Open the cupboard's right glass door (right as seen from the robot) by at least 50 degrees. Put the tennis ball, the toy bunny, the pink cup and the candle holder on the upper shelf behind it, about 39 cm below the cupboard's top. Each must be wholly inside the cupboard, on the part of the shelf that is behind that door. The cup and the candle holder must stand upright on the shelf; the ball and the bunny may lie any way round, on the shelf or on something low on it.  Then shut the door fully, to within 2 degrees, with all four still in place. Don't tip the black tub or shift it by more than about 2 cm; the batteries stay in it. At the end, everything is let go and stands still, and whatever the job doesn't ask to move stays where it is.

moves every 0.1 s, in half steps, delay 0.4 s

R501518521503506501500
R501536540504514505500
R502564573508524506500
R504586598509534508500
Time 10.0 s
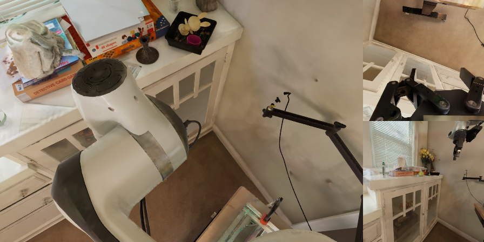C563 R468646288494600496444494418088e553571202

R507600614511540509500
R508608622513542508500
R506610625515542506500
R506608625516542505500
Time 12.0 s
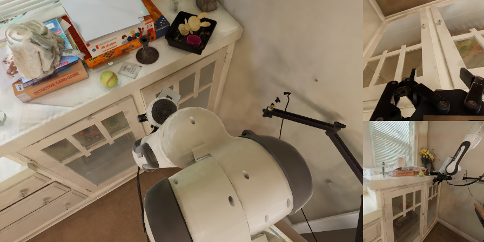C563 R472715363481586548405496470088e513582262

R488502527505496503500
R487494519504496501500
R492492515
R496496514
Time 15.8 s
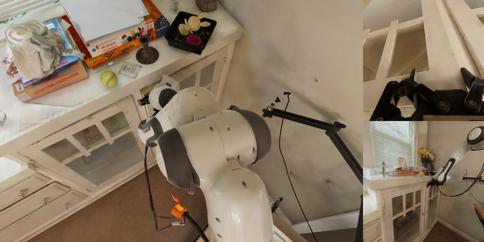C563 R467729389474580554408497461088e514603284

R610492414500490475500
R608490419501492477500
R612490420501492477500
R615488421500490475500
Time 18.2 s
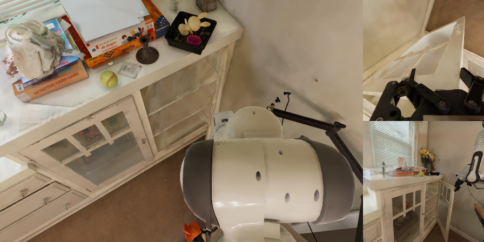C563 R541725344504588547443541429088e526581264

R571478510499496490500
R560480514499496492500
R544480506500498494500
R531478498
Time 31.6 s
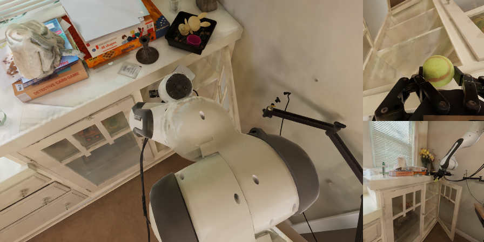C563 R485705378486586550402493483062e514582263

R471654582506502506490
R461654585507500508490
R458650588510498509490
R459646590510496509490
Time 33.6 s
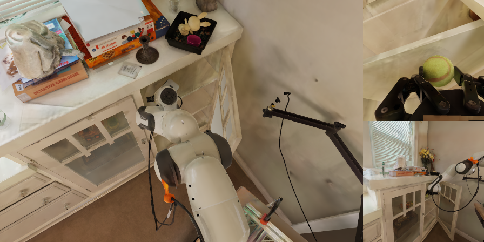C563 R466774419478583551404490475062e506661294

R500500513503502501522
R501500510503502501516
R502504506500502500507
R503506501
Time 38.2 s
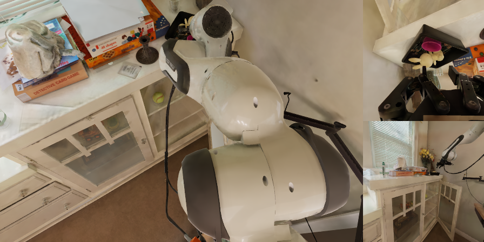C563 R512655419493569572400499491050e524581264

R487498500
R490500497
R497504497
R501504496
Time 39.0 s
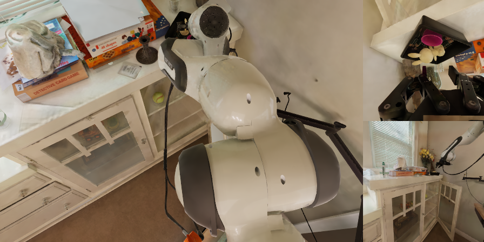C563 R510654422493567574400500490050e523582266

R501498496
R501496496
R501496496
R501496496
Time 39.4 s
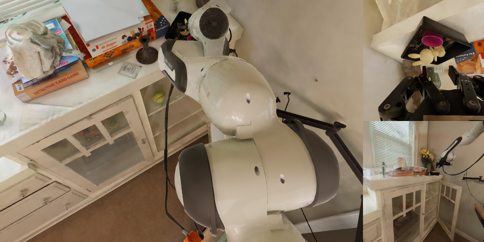C563 R511655421493567574400500490050e523582266

R493514498495504504496
R488530502490508508500
R481550506484514510490
R477566512481518513494
R475572521479520511490
R474574530479522511500
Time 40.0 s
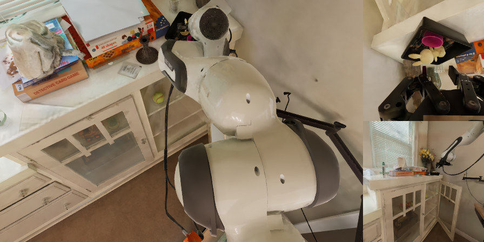C563 R510656421493567574400499492046e522582266

R477570539482520510492
R480570547484518510500
R486564551489512506500
R489558554492508503500
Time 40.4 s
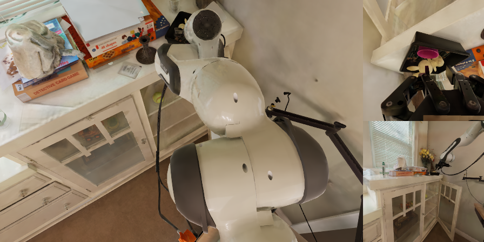C563 R507665420495574567400492501035e519585268

R493550553494506502500
R492544551497504503500
R493532542
R494522534
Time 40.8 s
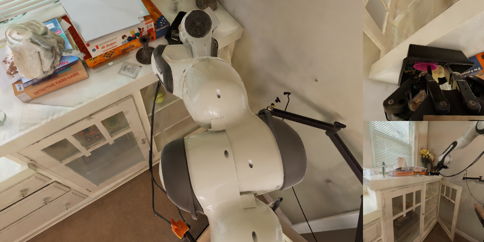C563 R505674423497577564401490508031e516590273

R496512527497502503468
R497508522497502503468
R496504520497502503470
R497500516499500503480
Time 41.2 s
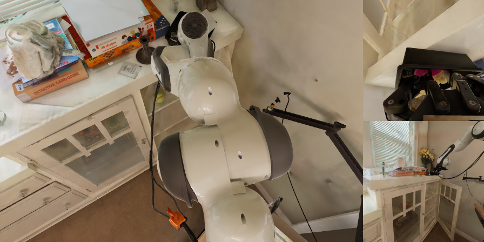C563 R505678427498577564401490509031e515594277

R495498510499500503489
R497502503499500503493
R497480499500498500493
R497458497500498500493
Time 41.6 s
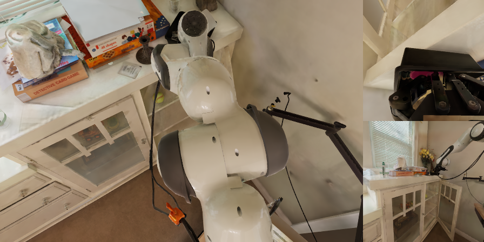C563 R505679429498578563401489510007e515596279

R498434494
R499414492
R504412488
R508416485
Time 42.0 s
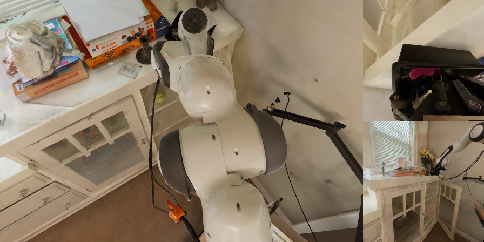C563 R504678430497578563401488510006e515597279

R509442482
R509466482
R509484482
R509492484
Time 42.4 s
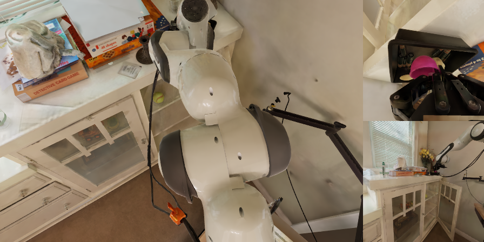C563 R503667432496578563401487510006e515595278

R509494484
R508494485
R503494484
R501496485
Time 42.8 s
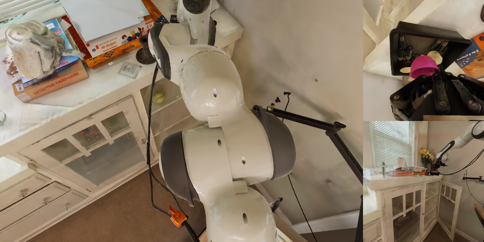C563 R503664431496578563401487510006e516593277

R500498487
R501500491
hold
hold
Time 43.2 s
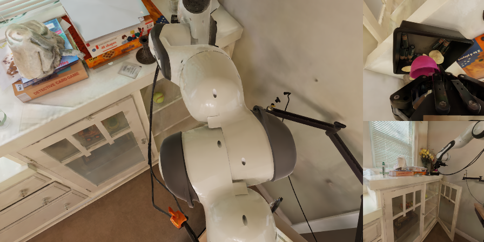C563 R504663431497578563401489509006e516592276

hold
R499500504
R499500504
R499500504
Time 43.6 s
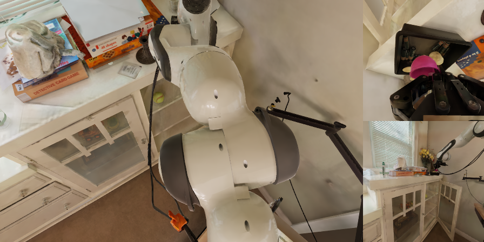C563 R504663429497578562401489509006e516591275

R499500504
R499500504
R499500504
R499500504
R492494477502498499493
R485488450502494499493
R479482414503490501493
R476476386501486502493
R472486362499484503493
R468500348499482503493
R460544351495482504493
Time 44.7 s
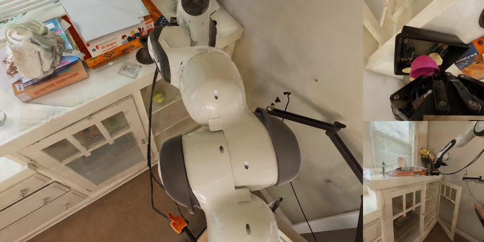C563 R503662426496578563401489508006e516588271

R456584359491484505493
R458622390487490506493
R462642420488494508493
R467652446488498508493
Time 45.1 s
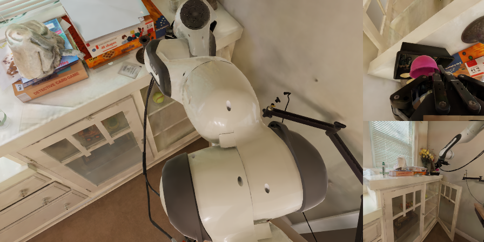C563 R498662409491578561401487503006e518580262

R469656466488500508493
R472660480488500508493
R472662486489500506493
R473664494491498505493
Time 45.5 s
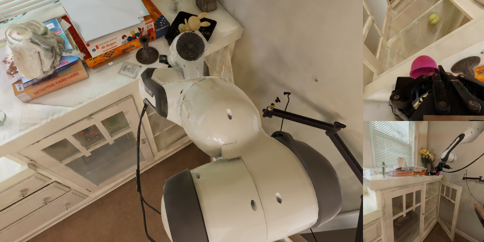C563 R490682393486583554401483501006e518579259

R473666501493496504493
R471666514496492506493
R471666527497488505493
R473668539499486504493
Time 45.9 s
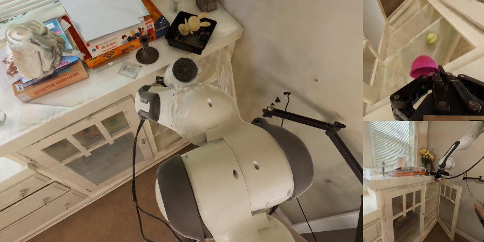C563 R486706387484587547402480503006e516586268

R473668545501484504493
R472670549504480505493
R471672552504478505493
R468660562506480506493
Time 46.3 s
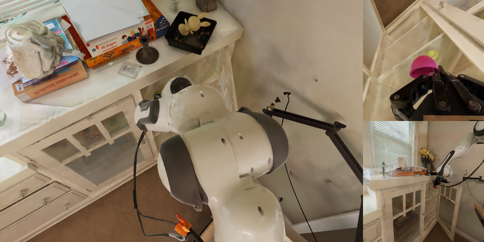C563 R481731384481589541402479499006e516598280

R467648572511484507493
R460612587516488509493
R457582597521492512493
R456552601521496512493
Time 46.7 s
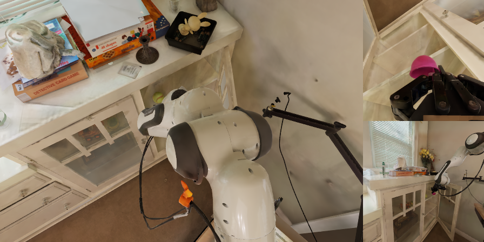C563 R477755386476590537403478490006e518617292

R462534599521498512494
R466520594518500511493
R471516588516500509493
R473514581513500506493
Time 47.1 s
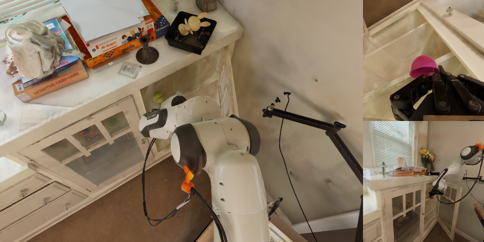C563 R470769394471587540405475484006e518635297

R473514575510500505494
R469514572508498504493
R471516569508498504493
R474520568505500503493
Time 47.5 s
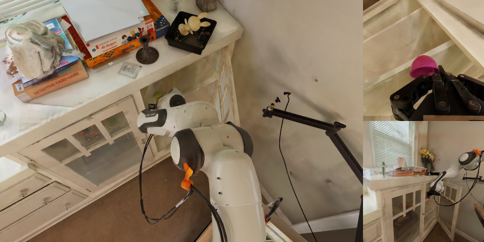C563 R465770404467583545406472482006e517646298

R478522567
R483526561
R486530553
R493526541
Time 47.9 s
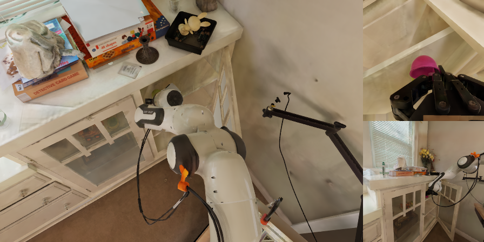C563 R460770412465581547406471480006e514654297

R498520530
R503514522504502501514
R506508519
R509506514
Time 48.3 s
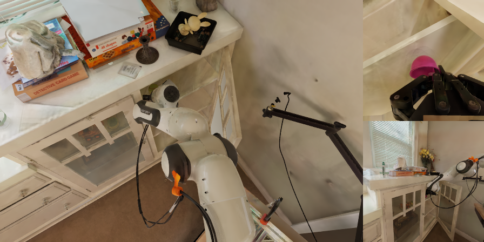C563 R457772418465581547406471480006e511663295

R508506512500502500493
R508504512502502499489
R506498511503502501492
R501496508
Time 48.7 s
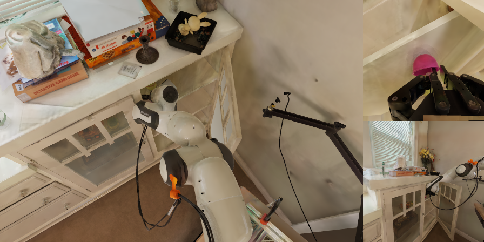C563 R456773419465581548406471480020e509668294

R499494504
R499494503501500502520
R498496501500500500520
R499498498498500501518
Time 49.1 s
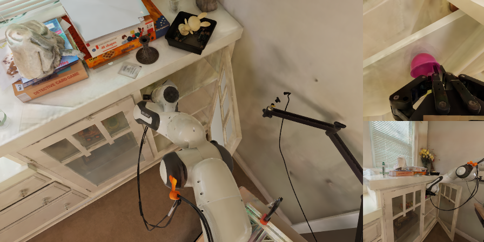C563 R457774420465580548406471480009e509670293

R499500498498500501509
hold
hold
hold
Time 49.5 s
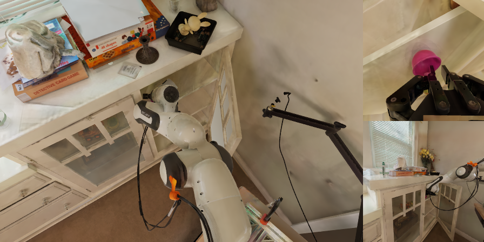C563 R457774421465580549406471480029e509671293

hold
hold
hold
hold
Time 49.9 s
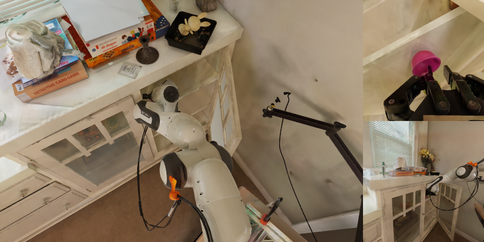C563 R457774421465580548406471480030e509671293

hold
R501500496503494497500
R502502493504488494500
R501502489508480491500
R502504487509474489500
R505506484510472486500
R505506484510472486500
R504504482512472485500
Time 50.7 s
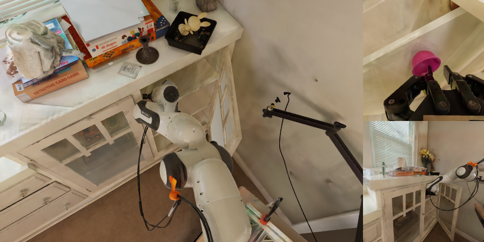C563 R457774420465580548407472478030e510671293

R502500482513472487500
R502498482513472487500
R502498482513472487500
R501496483513472487500
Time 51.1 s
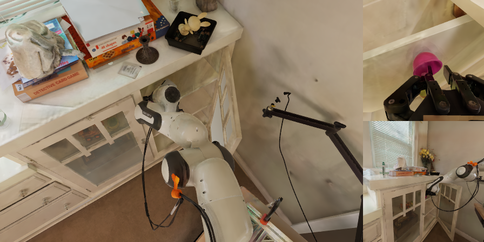C563 R457776419464581547408479466030e511670294

R499494484513474489500
R497492486510480492500
R498492488509486495500
R499490490507490496500
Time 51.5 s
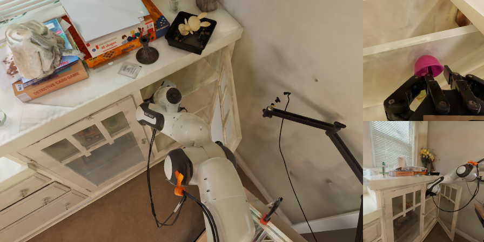C563 R458777417463581546412485455030e513670294

R497490492507492496500
R497490492505494496500
R498490494505494496500
R499494490503496497500
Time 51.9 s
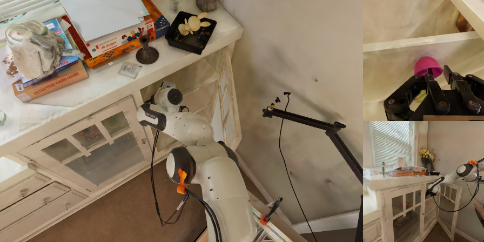C563 R458777417462581545415488449030e514669295

R498502488
R500506487
R499508490
R501506496
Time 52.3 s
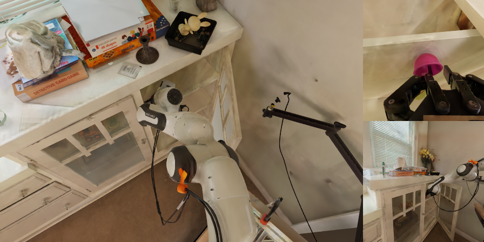C563 R458775417462580547415490448030e514668295

hold
hold
hold
hold
